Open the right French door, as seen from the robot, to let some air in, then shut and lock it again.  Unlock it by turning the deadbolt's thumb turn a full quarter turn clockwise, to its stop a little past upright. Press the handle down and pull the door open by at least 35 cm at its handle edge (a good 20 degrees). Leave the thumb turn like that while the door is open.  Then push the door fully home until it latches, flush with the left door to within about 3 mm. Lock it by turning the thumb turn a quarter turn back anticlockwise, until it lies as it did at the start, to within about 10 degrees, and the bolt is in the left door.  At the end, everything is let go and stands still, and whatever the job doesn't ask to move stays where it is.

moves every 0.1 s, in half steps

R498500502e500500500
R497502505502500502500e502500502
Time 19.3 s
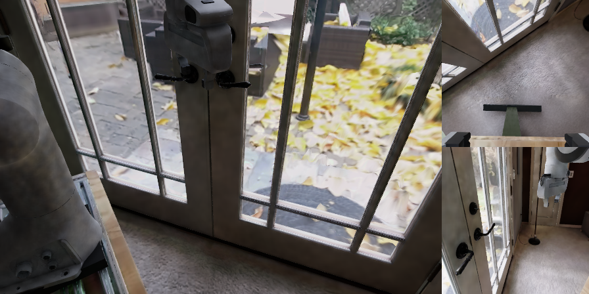C537 R484563386501600499552498415079e386476326

R492504512505500505500e505498503
R486508520510500510500e507496505
R480512529513500513500e510494508
R476516538516500517500e515492511
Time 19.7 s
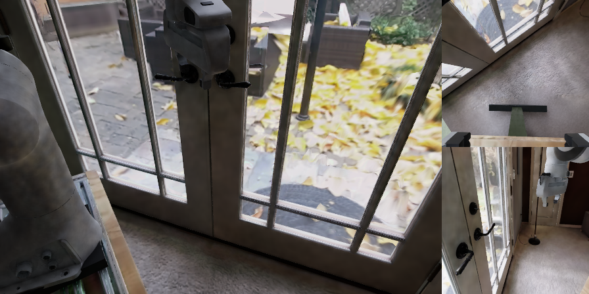C537 R483563388498600504551504414079e386476326

R471520545519500520500e520490516
R467524553522498524500e525486521
R464528557525498527500e532484524
R463528562527500529500e534484525
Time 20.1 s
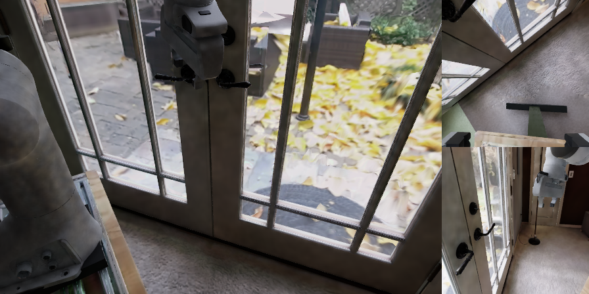C537 R478565396488598517549520415079e387475328

R461526566529500530500e539482528
R463524572532502532500e540482530
R464520576534502531500e542482532
R464516580536504533500e544482531
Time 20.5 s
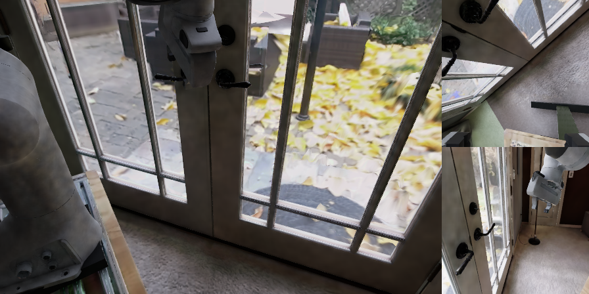C537 R472566406475591535542542419079e391474331

R467510583538506533500e546484533
R472506586540508532500e547484535
R476502587541510530500e549484536
R481498590543512529500e549484538
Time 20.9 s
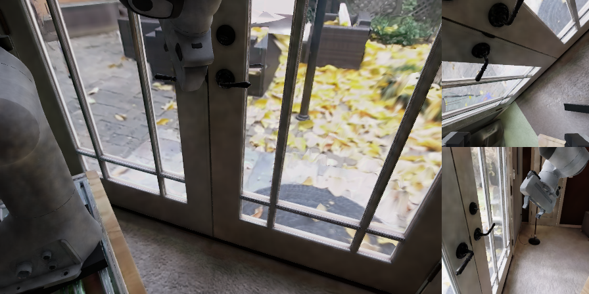C537 R468566418466576555529564429079e395472334

R487496589545514527500e551486538
R493494590545516527500e554486539
R501492586544518525500e556488539
R509492584544522523500e556488541
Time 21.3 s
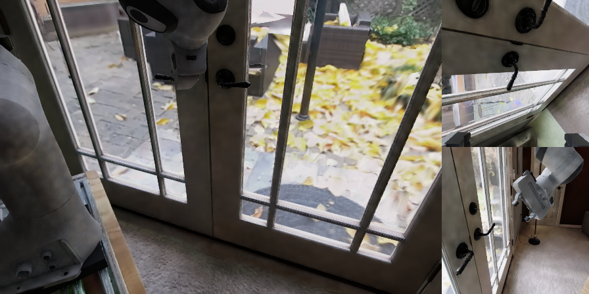C537 R466564431466556576512582445079e400471338

R516492580544524521500e556490541
R521494575541526519500e556492541
R526494570539528518500e554494539
R531496565538532516500e554494539
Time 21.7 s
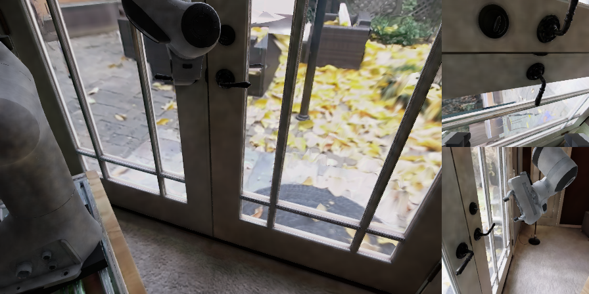C537 R469561441475535590496593463079e405470342

R536500560536534513500e553496537
R538504553533534511500e551498538
R541506548529536512500e551498538
R544510541527536510500e551500538
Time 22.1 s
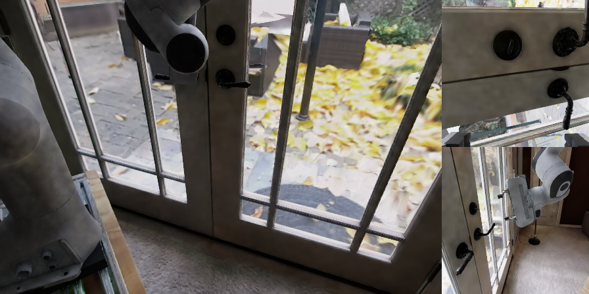C537 R475560447493518598485597482079e410469346

R547512535525536509500e549500536
R546516531520536508500e549502534
R544518525518536508500e546502533
R542522521516534507500e544504531
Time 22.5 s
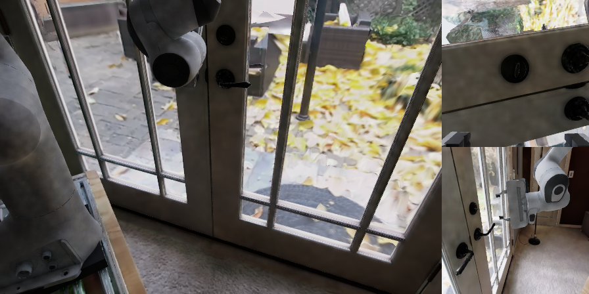C537 R482560450513507599478597496079e414469349

R539524518513532505500e542504532
R536524515511530504500e540504530
R536524513509528504500e537504529
R533524509507524505500e534504525
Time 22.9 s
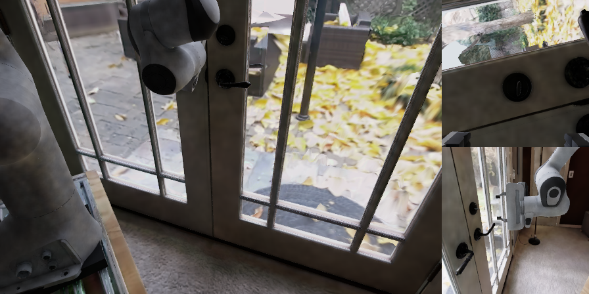C537 R486562451528503596475597505079e417470351

R528522508507522503500e532504524
R526520506504518501500e529504520
R522518505504514501500e527504519
R516516507502510500500e524504515
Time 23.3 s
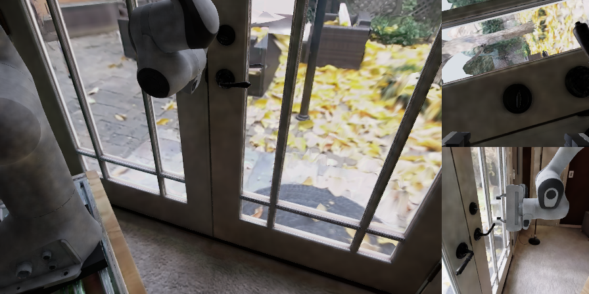C537 R489564451536501593473596509079e419470353

R512514508502506500500e521504514
R508512508
R506510509
R506510509
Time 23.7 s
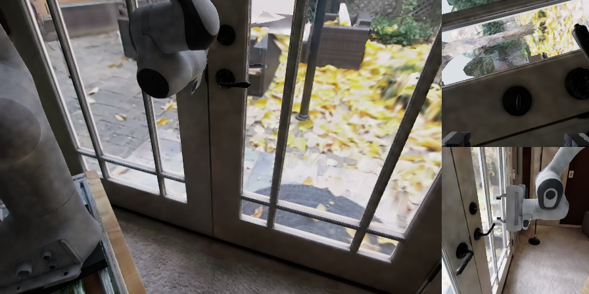C537 R490564451537501593473596509079e419470353

R506510509
R504510507
R504508507
R501506504
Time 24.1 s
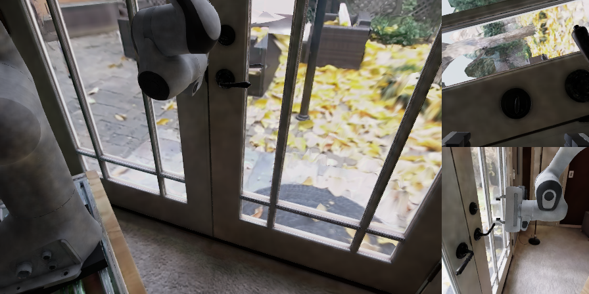C537 R491565452538501593474596510079e421470354

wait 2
R498496498
R500496498
R500496498
R500496498
R499496496
R499496496
R499496496
R499496496
R512500524500500500489
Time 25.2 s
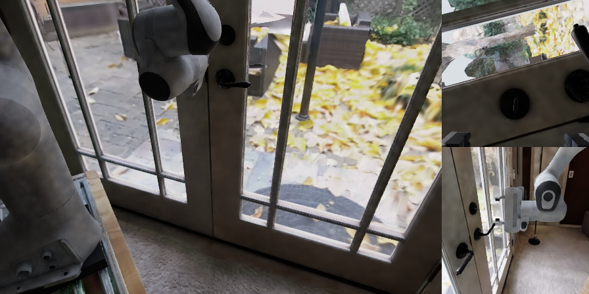C537 R491566452538501593474596510074e422471355

R524502552500500500489
R533508575
R529518565498500500505
R532526569497500503494
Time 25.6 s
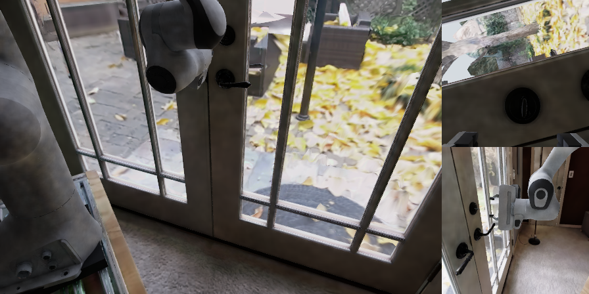C537 R494563459538498593476596512065e426471358

R531528565495500503494
R528524563495500503500
R525520558495500503505
R522518551
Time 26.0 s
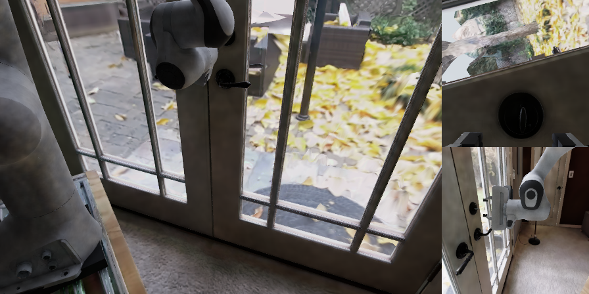C537 R497564467538498593475596512058e431473362

R518518543
R514518536
R511516532
R510514528
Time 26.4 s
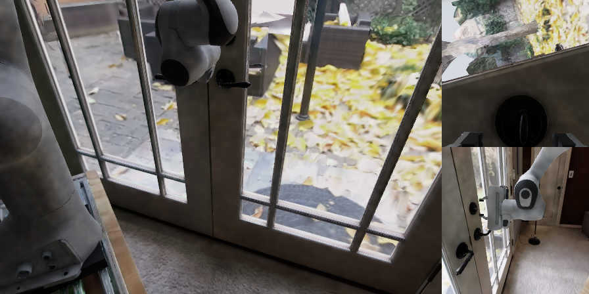C537 R499564471538499593475596512058e434475364

R510512528
R510512528
R509512523
R506516517
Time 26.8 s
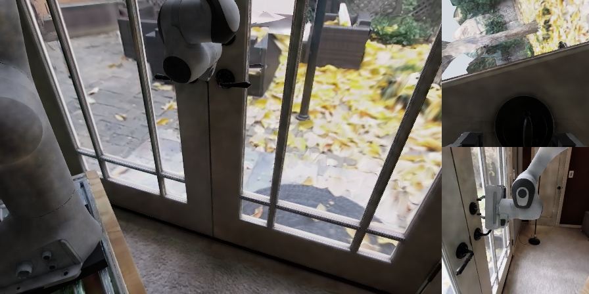C537 R500563473538499593475596512058e435475365

R505516513
R505518511
R504516509
R504516509
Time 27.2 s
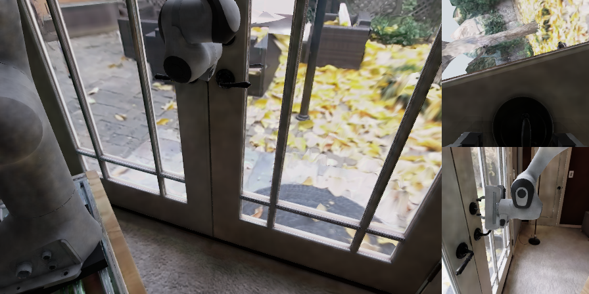C537 R500564474538499593474596511058e436475365

R504514509
R504510507
R503506503
hold
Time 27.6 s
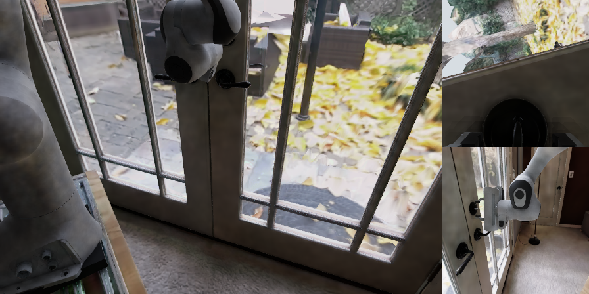C537 R500566475538501593474596510058e437476366

hold
R501496496
R499496496
R499496496
R500496498
R498496498
R498496498
R498496498
R500496498500500500494
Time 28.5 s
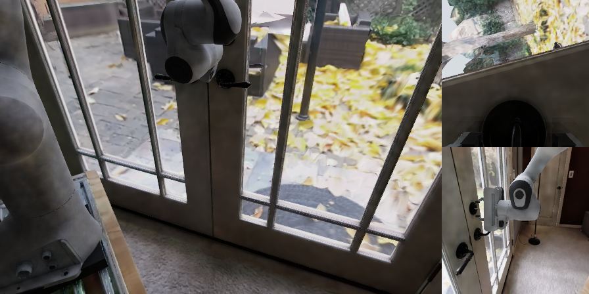C537 R500566475538501593474596510057e437476366

R500498500500500500494
R500498500500500500489
R500498500500500500489
R500498500500500500489
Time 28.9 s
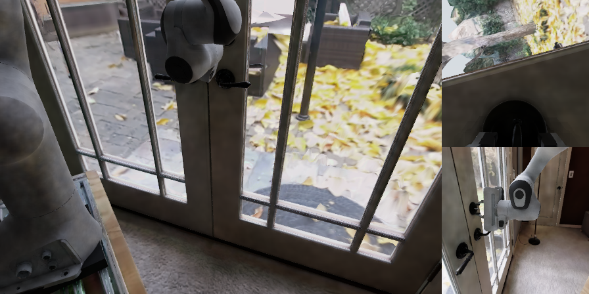C537 R500566475538501593474596510033e437476366

R500498500500500500491
R500498500500500500494
R500500500500500500494
hold
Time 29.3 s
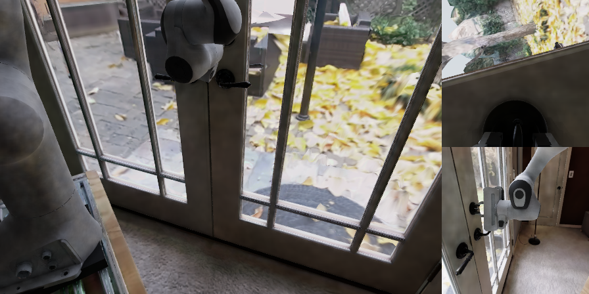C537 R501566475538501593474596510025e437476366

hold
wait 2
R500500498503500503494
R500500498504500507494
R500500498521500549494
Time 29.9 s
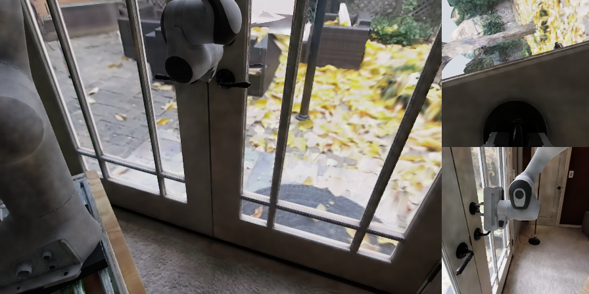C537 R501566475538501593471595511015e437476366

R498500498536500588500
R498500500549500620495
R498500500557500635500
R498500500558500643495
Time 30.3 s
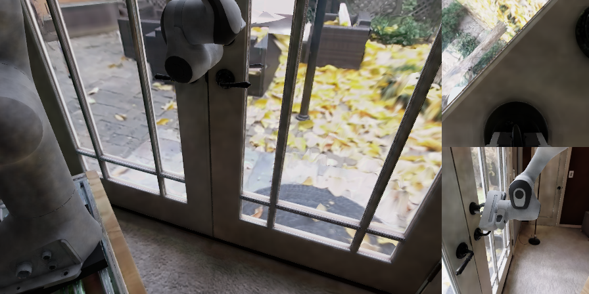C537 R501566475538501593431567528010e437476366

R498500500561500646495
R500500500562500650495
R500500500565500652495
R500500500547500610495
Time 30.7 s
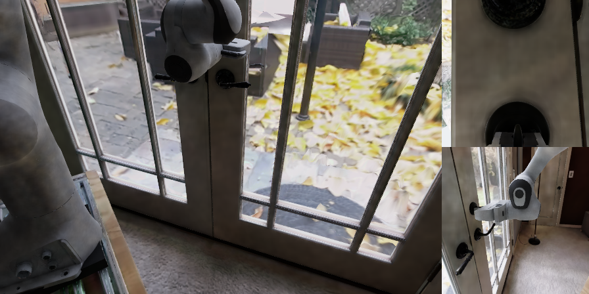C537 R500566475538501593408486538007e438476366

R500500500529500567504
R500500500516500533500
R500500502510498516500
R498500498504498501540
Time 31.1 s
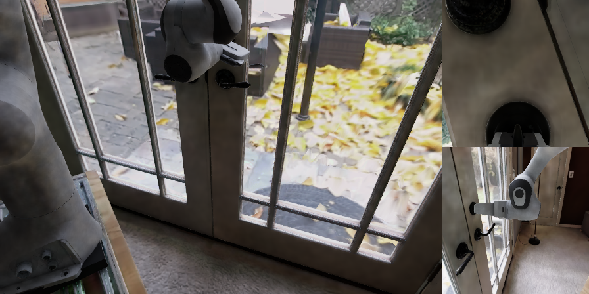C537 R500566475538501592413468536013e438476365

R497500495500498492540
R491502477492498475540
R485502462487498462530
R481506441483498453516
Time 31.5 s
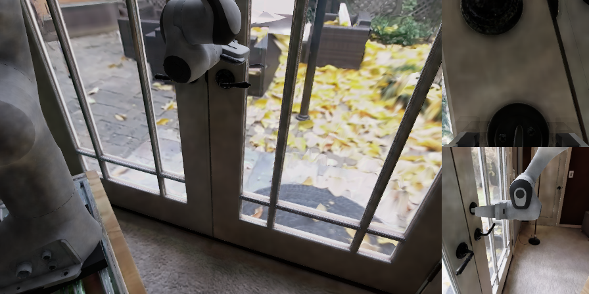C537 R500567473538502592410480538066e437476365

R477508425482498449506
R477514417482498447500
R477518413484496446500
R481526416482494447500
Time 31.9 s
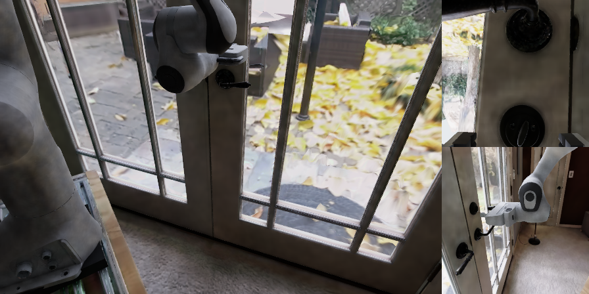C537 R498570463540502592409508540069e434474362

R486532419482494447500
R492540426482494447500
R497544433482494447500
R501548442482494447500
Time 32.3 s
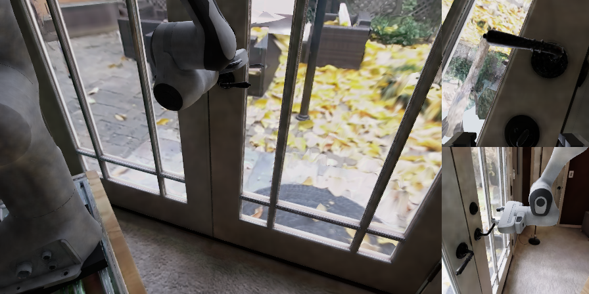C537 R498575453540502592415538537069e434474361

R508554451482492447500
R512562462482492449500
R518570469482492449500
R522574481482494449500
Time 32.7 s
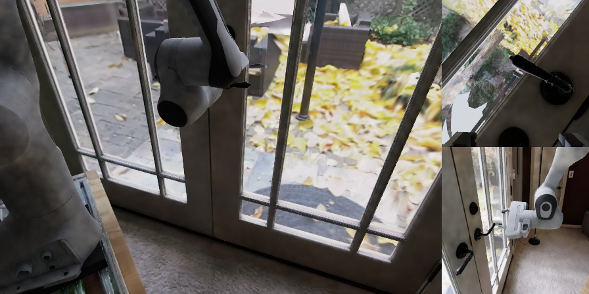C537 R501582446540502592429564529069e440476361

R524574488483494451500
R530570504485494450500
R534564513485492450500
R537558527484492448500
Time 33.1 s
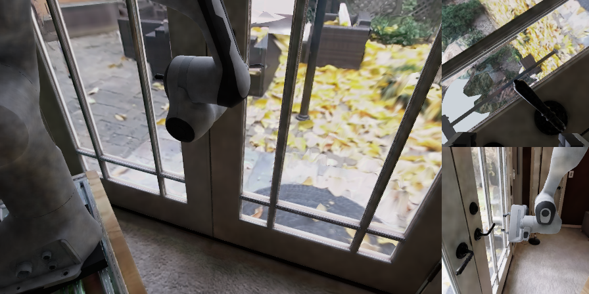C537 R505590445540502591449583520069e449480364

R536554535482492449500
R533546546482492449500
R528538553483492451500
R522530554483492451500e549542526
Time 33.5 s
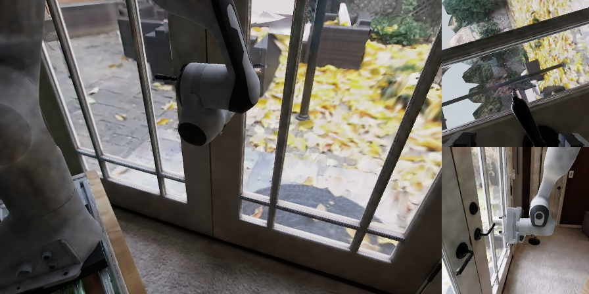C537 R510595450540502592473596510069e455485368

R520526551484494454500e540536522
R515522540488494466500
R512520536489496470500
R507518533490496472500
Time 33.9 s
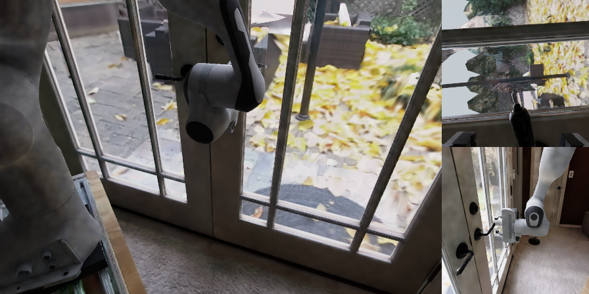C537 R513596455539501592493600502069e458488370

R505516532490496474500
R504516528491496477500
R508516525491498479500
R509516523491498477500
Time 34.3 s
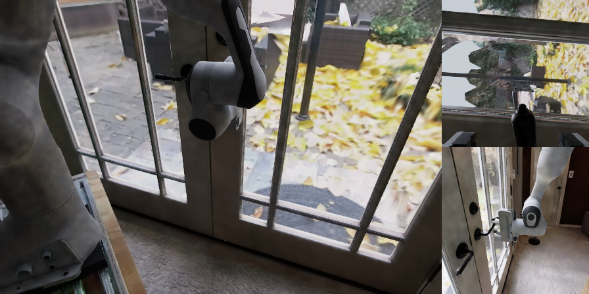C537 R514596458538501592507600497069e458489371

R509516523491500477500
R506518517495500485500
R505518513498500492500e521518503
R502518510e521516502
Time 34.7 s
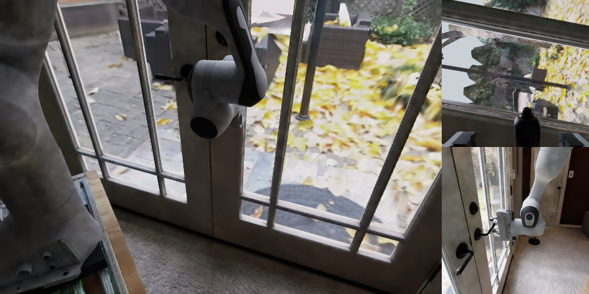C537 R514596460538501592515599493069e459489372

R504518507
R503516505
R503514505
R503512505
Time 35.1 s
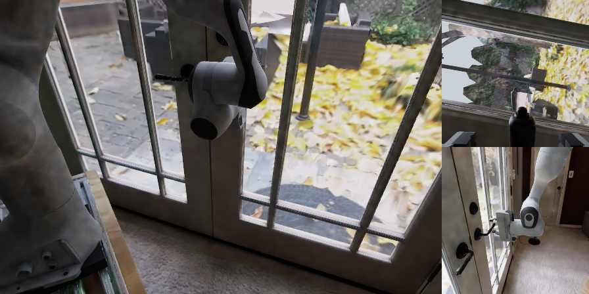C537 R514597460538501592515599493069e460490373

R503508503
R500504502
hold
R498496500
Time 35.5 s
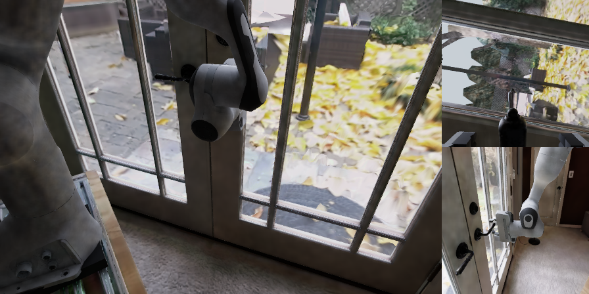C537 R515598461539501592514599493069e461491373

R496496499
R496496499
R498496498
R498496498
R498496498
R498496498
R497498497
R498500498500498500493
R500500500500498500493
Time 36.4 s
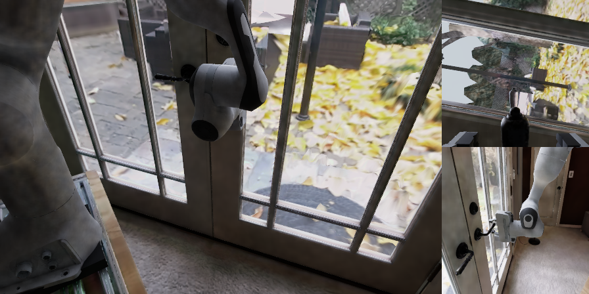C537 R515598461538500593515599494061e461491373

R502500500500500500486
R504500499500500502486
R504500499500500502486
R504500499500500502495
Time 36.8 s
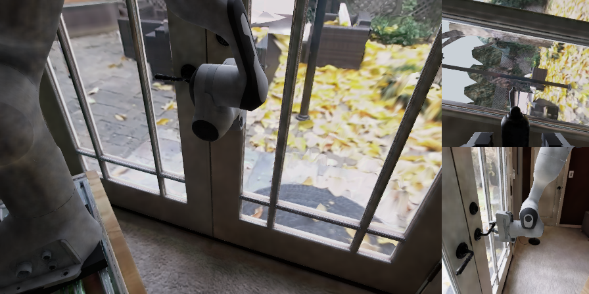C537 R515598461538500593515599494039e461491373

R504500499500500502493
R502500500500500502495
R502500500500500502505
hold
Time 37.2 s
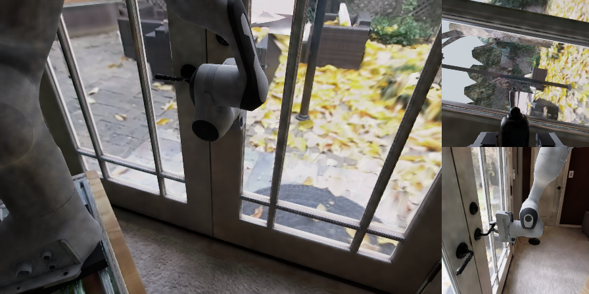C537 R515598461538500593515599494031e461491373

hold
hold
R502500500500500502495
R502500500501500504495
R500510500506500517491
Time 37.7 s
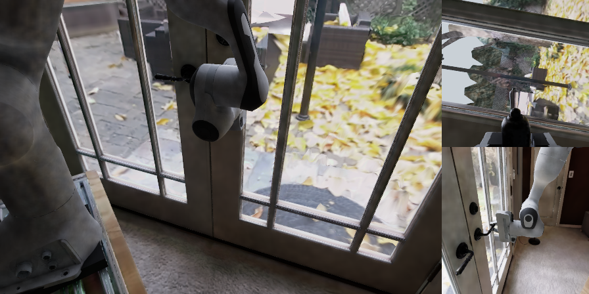C537 R515598461538500593513599495023e461491373

R500522500511500530500
R500534500515500542493
R500544500517500547493
R498554500520502551489e551540491
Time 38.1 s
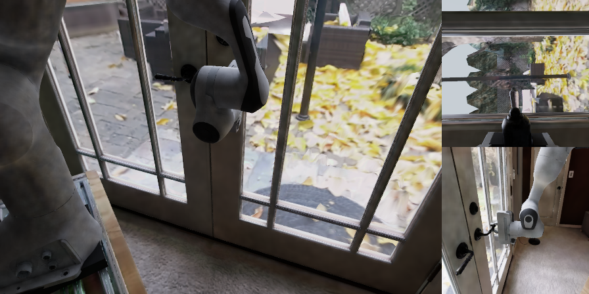C537 R515599461537500593497600501020e462492373

R497556503522500554493e555544488
R491556504522500554493
R487554507522500554493
R485550507520502551490
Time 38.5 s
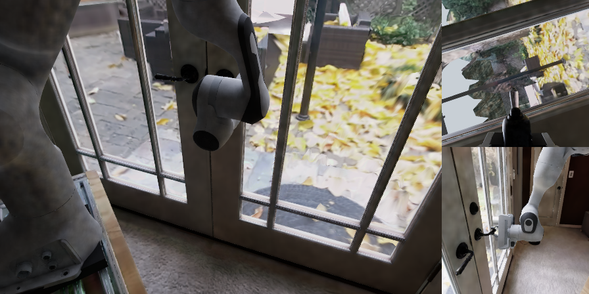C537 R514606461537500593467594513019e469497371

R485544507518502545490
R485534495513500530490
R484524483508498519490
R478518458504494509490
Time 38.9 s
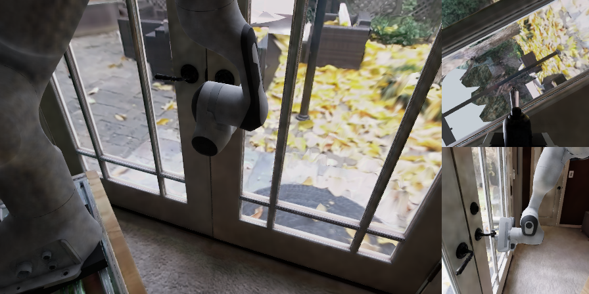C537 R513609461536500593454587518019e471500370

R471516435501492506490
R467512409498490502490
R465508391496488501490
R468506392493490497490
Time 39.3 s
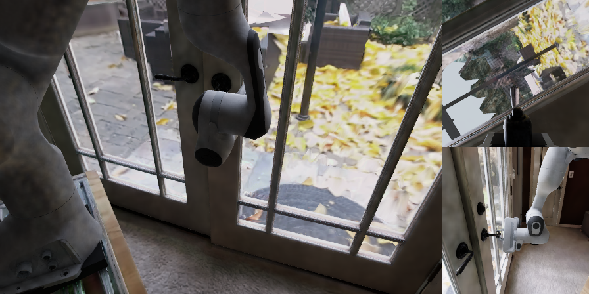C537 R510609452529497596454587516019e472499366

R472502385490492492490
R476498384489494486490
R480494384487492480490
R486496411490496482490
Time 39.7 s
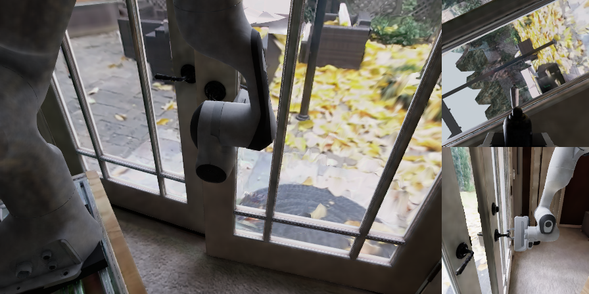C537 R506608438522498598458590511019e471495361

R489492412489496478490
R491490412490496474490
R492486408491494469490
R494490426492496475490
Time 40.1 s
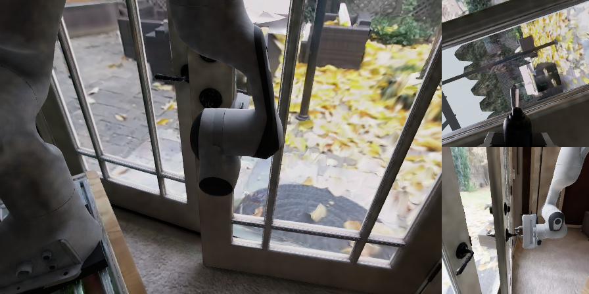C537 R505606426516499599467594506019e469492356

R494490417492496475490
R496488411492496471490
R497484402493494467490
R497488423494498475490
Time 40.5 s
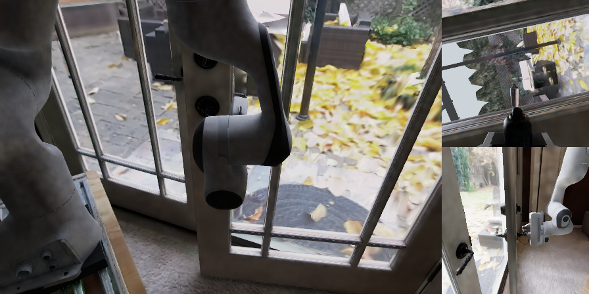C537 R504604416510499600477597503019e468490352

R500488418494498473490
R501486414495498468490
R501482414497494466490
R502480407496494464490
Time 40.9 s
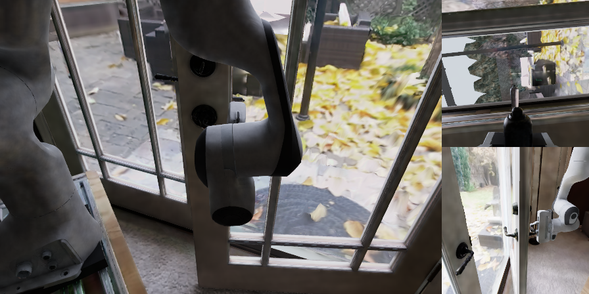C537 R504602404505500600489599501019e466488347

R504480407498494464490
R504484419499496467490
R505486431500496471490
R505488448501496475490
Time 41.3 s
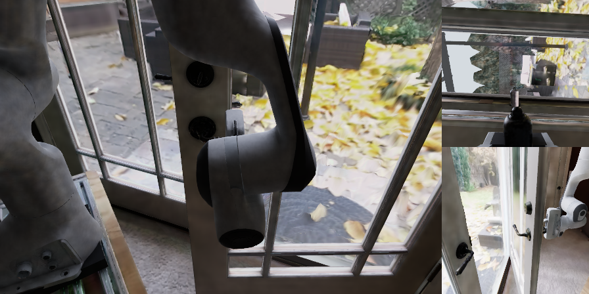C537 R504599389501500600504600500019e464486341

R504490462499496478490
R505492476500496480490
R504494489500496484490
R503496493499496488490
